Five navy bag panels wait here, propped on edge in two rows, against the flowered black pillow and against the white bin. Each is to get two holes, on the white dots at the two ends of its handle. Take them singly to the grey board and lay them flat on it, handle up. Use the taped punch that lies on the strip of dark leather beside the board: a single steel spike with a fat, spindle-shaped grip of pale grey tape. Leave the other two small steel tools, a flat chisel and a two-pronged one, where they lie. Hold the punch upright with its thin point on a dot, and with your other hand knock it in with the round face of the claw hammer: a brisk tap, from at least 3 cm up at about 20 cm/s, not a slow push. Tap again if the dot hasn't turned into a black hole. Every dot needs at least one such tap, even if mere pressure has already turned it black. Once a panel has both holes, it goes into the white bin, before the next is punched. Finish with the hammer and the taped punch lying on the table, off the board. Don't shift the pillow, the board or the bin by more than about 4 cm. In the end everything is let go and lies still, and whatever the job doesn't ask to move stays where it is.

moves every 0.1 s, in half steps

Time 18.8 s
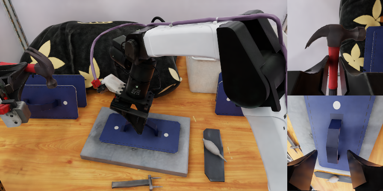C541 R495623357474596486520519596065 L426579367569501572501600497022

hold
R500484500
R500470500
R508448499502502498500
R511424502504506497500
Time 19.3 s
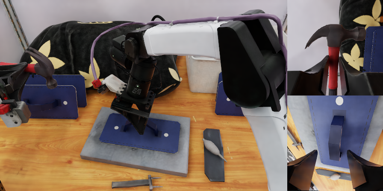C541 R496621356476596484520521596065 L426579367569501572501600497022

R531428500505516493500
R552440494504526489500
R575460490505536483500
R591474487504542479500
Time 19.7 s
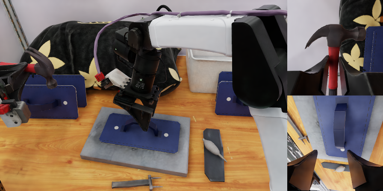C541 R501616353479597485529521593065 L426579367569501572501600497022

R598486492506546477500
R597492496508548476500
R593494497508548476500
R591494497510548478500
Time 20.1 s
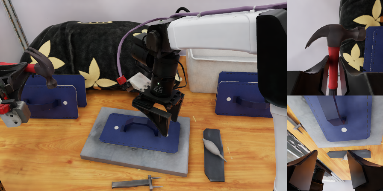C541 R514616349488598485547519586065 L426579367569501572501600497022

R590494502510548478500
R590496502512548477500
R586498504512546477500
R588502502512544477500
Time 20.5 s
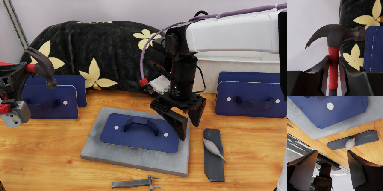C541 R528617346497599486568512572065 L426579367569501572501600497022

R582508503513538481500
R572512507513530483500
R557512510514522487500
R545512514515516491500
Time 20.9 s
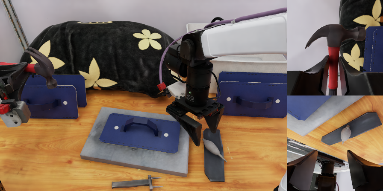C541 R538620343503599485578507563065 L426579367569501572501600497022

R537512515513512494500
R534508516513510494500
R530506519513510495500
R526504518513508495500
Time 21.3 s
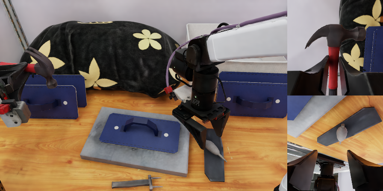C541 R542623342504599485580506560065 L426579367569501572501600497022

R524502518513506495500
R522500518513506495500
R523502516513506495500
R525502516511506496500
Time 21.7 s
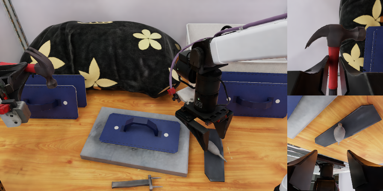C541 R544624342504599486581505558065 L426579367569501572501600497022

R521500516511504496500
R516496519511504496500
R512494518511502496500
R512494518511502496500
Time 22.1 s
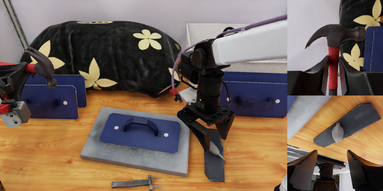C541 R545625342504599486582505557065 L426579367569501572501600497022

R512492518511502496500
R512492518511502496500
R511494516509502496500
R508496511507502497500
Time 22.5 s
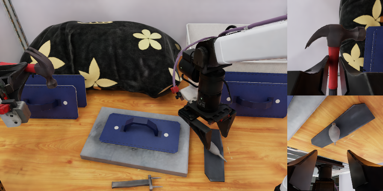C541 R546624343505599489582502557065 L426579367569501572501600497022

R505498505
hold
hold
hold
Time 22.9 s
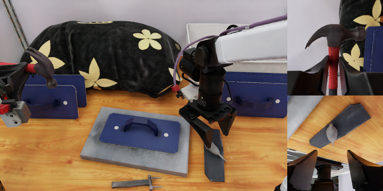C541 R547624344506599491582500557065 L426579367569501572501600497022

hold
R498506498503500504500
R498510500505498507500
R496522503512496510500
R494532509517494513500
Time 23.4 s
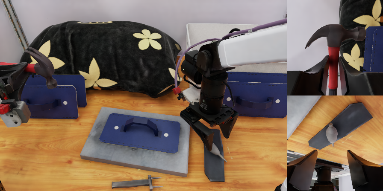C541 R548626343505600494582499557065 L426579367569501572501600497022

R492528512515494514500
R489528516512494512500
R487526519510496510500
R486526515508496509500
